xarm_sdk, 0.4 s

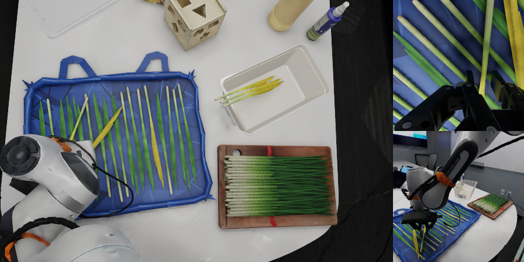R 474 428 24, 0 0 -100, 55 83 0, 28. Camera 435 198 853, 17 -15 -97, -1 -99 15
arm.set_servo_cartesian([474.1, 428.0, 24.0, -180.0, -0.3, 146.4])
arm.set_gripper_position(265)

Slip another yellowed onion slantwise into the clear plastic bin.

arm.set_servo_cartesian([475.9, 429.1, 23.4, -180.1, -0.2, 146.4])
arm.set_gripper_position(258)
